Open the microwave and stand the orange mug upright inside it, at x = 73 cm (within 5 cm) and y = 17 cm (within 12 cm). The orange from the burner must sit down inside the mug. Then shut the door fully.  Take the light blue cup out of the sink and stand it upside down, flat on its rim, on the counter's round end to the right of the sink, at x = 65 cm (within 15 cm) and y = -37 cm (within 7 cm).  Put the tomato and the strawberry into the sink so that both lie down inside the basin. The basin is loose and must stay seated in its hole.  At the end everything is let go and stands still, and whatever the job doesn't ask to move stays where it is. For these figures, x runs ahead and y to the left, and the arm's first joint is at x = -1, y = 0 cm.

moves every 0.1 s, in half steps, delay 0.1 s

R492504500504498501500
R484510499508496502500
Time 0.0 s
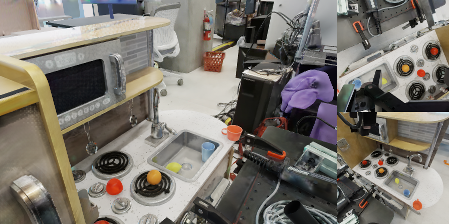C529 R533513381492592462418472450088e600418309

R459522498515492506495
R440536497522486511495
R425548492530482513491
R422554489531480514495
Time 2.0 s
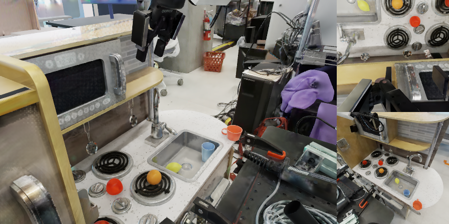C529 R487537380471595513445495416061e587420310

R487514496510494503500
R489514497510496503495
R489512497510496503495
R489514495510496503500
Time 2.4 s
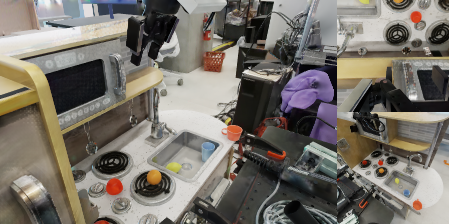C529 R484538381469594516448497415058e585421311

R492512493508498502500
R498508493
R502506494
R504502495
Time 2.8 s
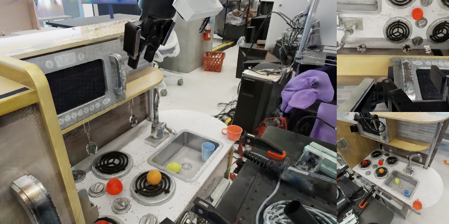C529 R482540381468593518449499414056e583421311

R504502495
R506502495
R506502495
R506502495
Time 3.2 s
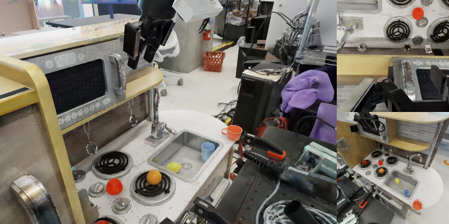C529 R482540380468593519449500414056e583421311

R503500497
R503496497
R501496498
R502496499
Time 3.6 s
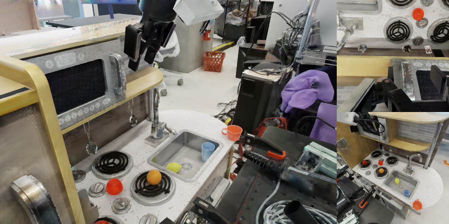C529 R482540380468593519449500414056e583421311

R502496499
R502496499
hold
hold
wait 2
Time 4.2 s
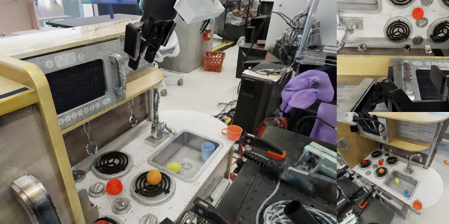C529 R483540380467593519449500414056e583421311

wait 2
R488504507
R477508514498502499500
R452514529498506499500
R427520543498508499500
R416526550499508498500
R416530552499506498500
R430530546
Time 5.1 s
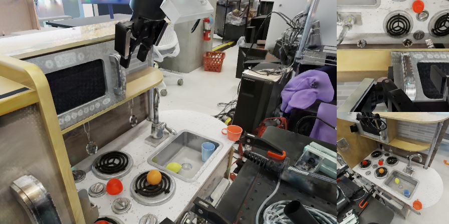C529 R475540384467592521446499416056e578423314

R444524540
R462520528499502496460
R475514522499502496460
R483510516499500496460
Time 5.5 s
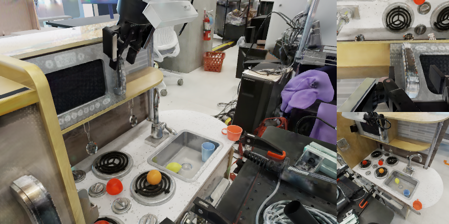C529 R470542387467592521445499416044e573426317

R488510513499500498460
R488510513499500498465
R490510512499500498474
R490510512499500498479
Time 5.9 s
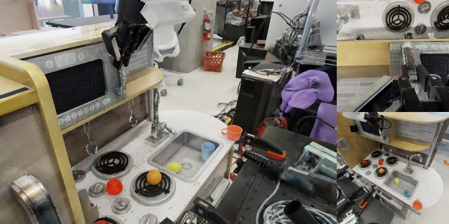C529 R469542387468592521445499416021e573426317

R490510512501500498479
R490510512501500498479
R490510512
R490510512
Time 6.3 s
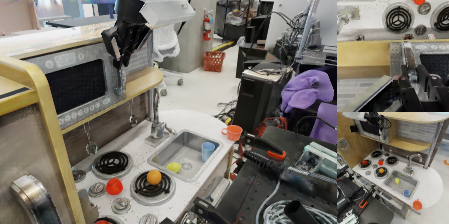C529 R469542387468593520445500416021e573426317

R490510512
R490510512
R496510507500502500490
R502510501500504500490
R519510485500510500490
R534510470500514500490
R550510452500518500490
R565510436500520500490
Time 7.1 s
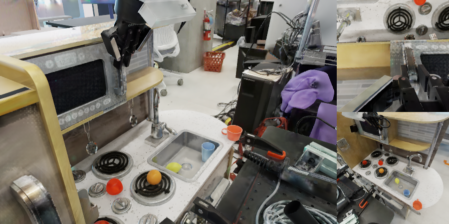C529 R470542386470593522442500419021e573426316

R571510423499522502490
R573510415498520501490
R571510410498518501490
R568510405498516501490
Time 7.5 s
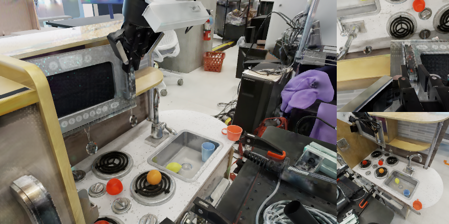C529 R477542379473593526432501427021e578423312

R564510404498514501490
R557510406498512499490
R548510416498508499490
R541510425496506499490
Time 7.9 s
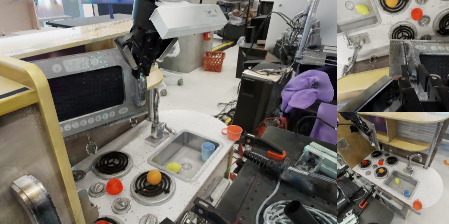C529 R484542370475592529425500434021e585420309

R536510429
R532510434497502497490
R528510440
R525510443499500498490
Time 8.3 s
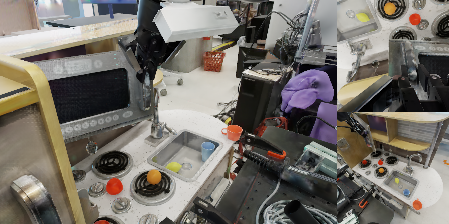C529 R487542364476592530421499439021e589419307

R522510448
R521508450
R521508450499496498490
R521510450
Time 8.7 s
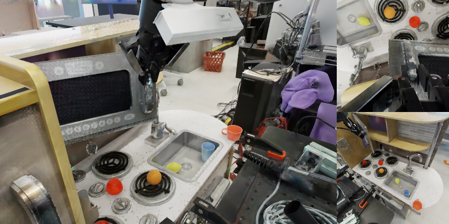C529 R488542362476592531420499441022e591419306

R518508453499494498490
R516508459499494498490
R515508463499492498490
R513508464499492498490
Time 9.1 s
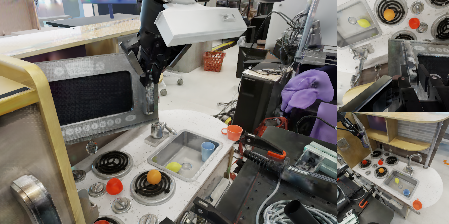C529 R489542360477592531419499442022e592419305

R512508466499492498490
R512508466499492498490
R511508470499492498490
R510508474499494498490
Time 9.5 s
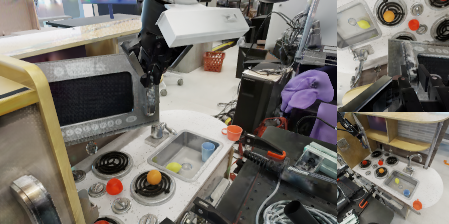C529 R489542359477592531419499441022e592419305

R509508478499494498490
R508508479499494498490
R505508483499494498490
R505508485
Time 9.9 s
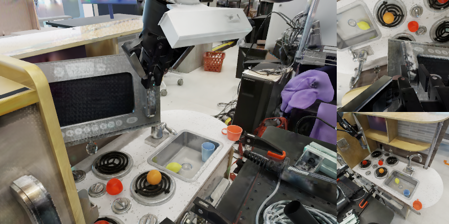C529 R490542358476592531420499441022e593418304

R504508487
R504508487
R504508487499496498520
R504508487499496498520
R504508487499496498520
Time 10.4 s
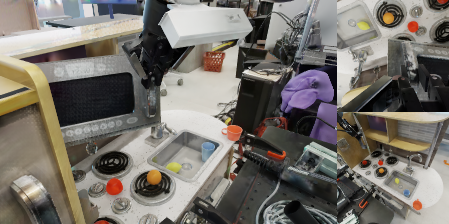C529 R490543357477592530420499440028e593418304

R502504494499498498514
R500498506500500500506
R500494513
R500494513
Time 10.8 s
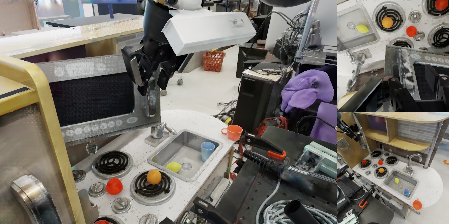C529 R491544354477593529421500438042e593418304

R498494512
R498494512
R497494510
R498494508
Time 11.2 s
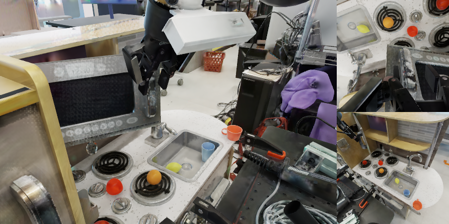C529 R491544355477593529421500439042e593418304

R497496503
R498468499500494500500
R501438496500488500500
R502398492500482500500
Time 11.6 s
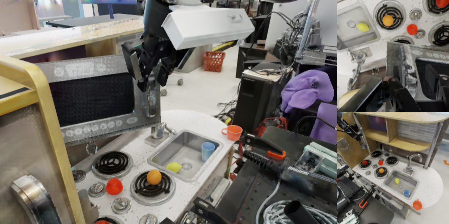C529 R490541357476593529422499437042e596418303

R506370487500478500500
R500370494500476500495
R493382504500474500495
R478426531501476498482
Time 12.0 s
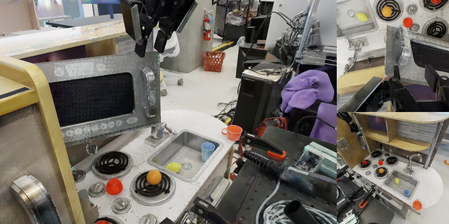C529 R490524357473592527428499430039e605417301

R464468552499478498486
R451498565499482498489
R440514574499482496483
R430520579501482496486
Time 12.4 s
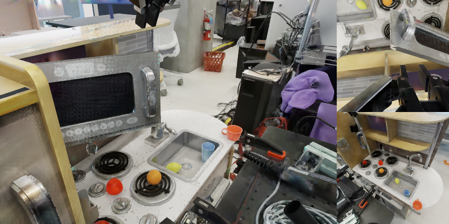C529 R487515366470593523437498422023e606418303

R425518582503482497486
R423526583502482499484
R424532586502482499492
R428536581504484499493
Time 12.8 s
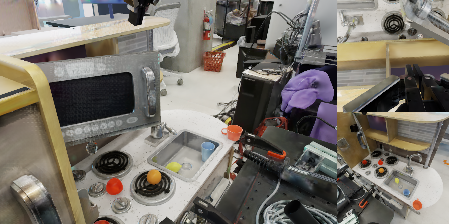C529 R480517378468593519445498417000e595419307

R439560563504482499500
R451582546504482499500
R463586533505484497500
R474592524505484497500
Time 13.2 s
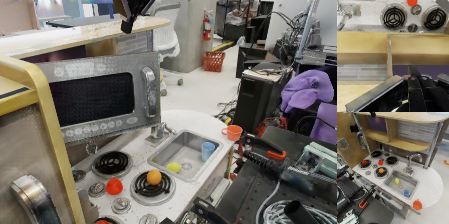C529 R475524384466593516452497413000e585421309

R481594515504484499500
R493570494504484499500
R504546474504484499500
R519522445504482501500
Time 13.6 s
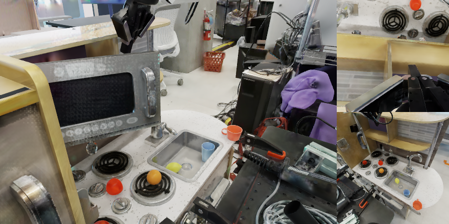C529 R473536385467593514460499408000e578423311

R531508424503478503500
R545502407503476503500
R539498426501482502500
R544496421501482502500
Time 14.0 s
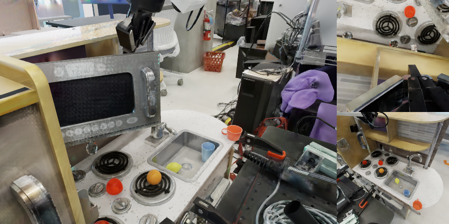C529 R476537377465593511469499405000e581422310

R546498418501480502500
R549500406501478502500
R541502420501482502500
R540502414503480503500
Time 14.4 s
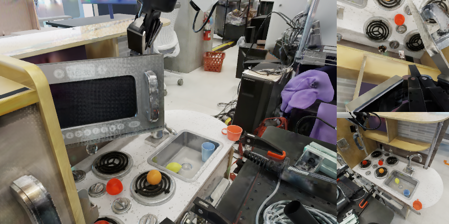C529 R482536365464593506480499402000e590419307

R538504409503480503500
R539504399503476503500
R531504417502482501500
R530504415502480501500
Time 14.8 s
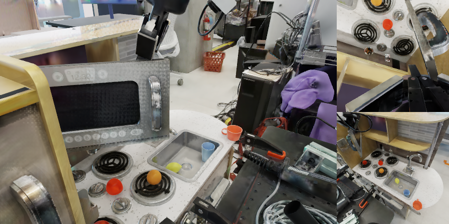C529 R485536353463593502490499401000e597418304

R524504411504480501500
R523506402504478501500
R520506420504482501500
R517504428504484501500
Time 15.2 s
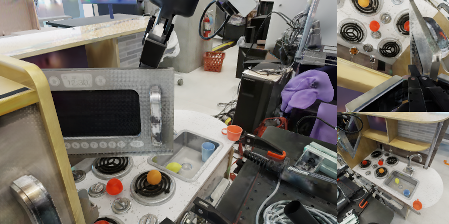C529 R487536343463593499499499400000e602417302

R514504439504486501500
R510504445504486501500
R507504448504488501500
R507504456502490501500
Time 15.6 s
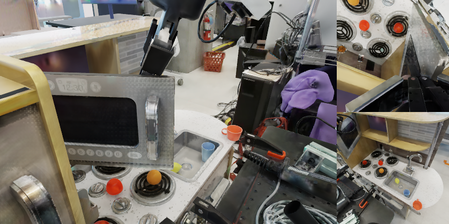C529 R488536335463593497506499400000e605417301

R505502462501492502500
R505502468501492502500
R505502470501494502500
R505502470501494502500
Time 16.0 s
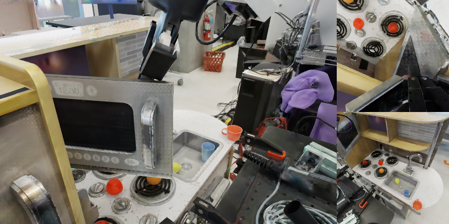C529 R488536330463593495510499401000e606417301

R503502470
R502502471501496502500
R503502476
R503502482
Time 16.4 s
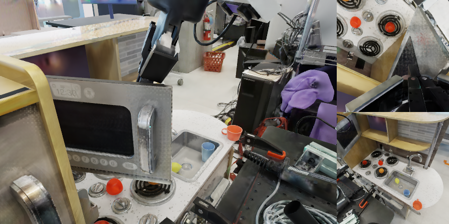C529 R488536328463593495513499401000e607417301

R504502487
R503502489
R503502489
R503502490
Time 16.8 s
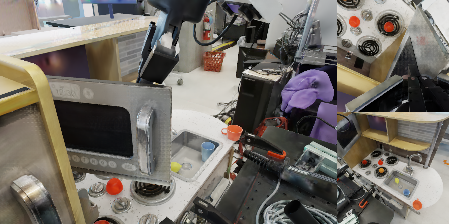C529 R488536327463593495513500401000e607417301

R502502492
R501500496
hold
hold
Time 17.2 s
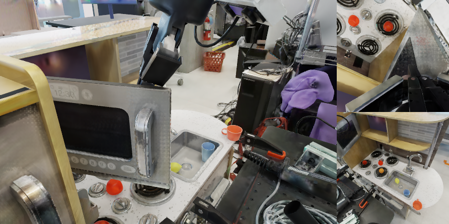C529 R489536326462593495514500401000e608417301

hold
hold
hold
R501504511
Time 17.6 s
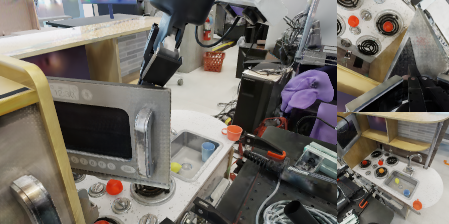C529 R489536326462593495513500401000e608417301

R504508522
R515518548500498500514
R526528574500498500506
R526530568
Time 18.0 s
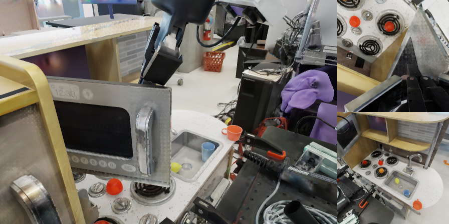C529 R489536330461592495512500401011e608417301

R536540569501494496504
R545552568501492496506
R555562575500492494500
R552562557500492492500
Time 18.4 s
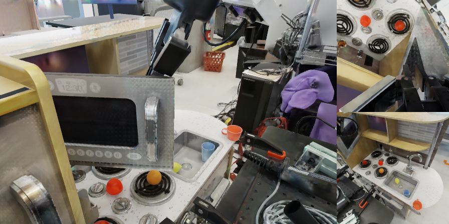C529 R491535340457590496511500401012e609418304

R564574557500492487506
R573576562502488488506e471500519
R587586580502488488505
R500500500500500500500
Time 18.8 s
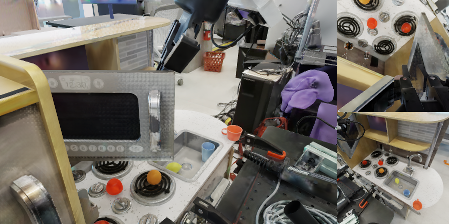C529 R495537345457590495511500401018e610418305

R500500500
R491496487
R495498494
hold
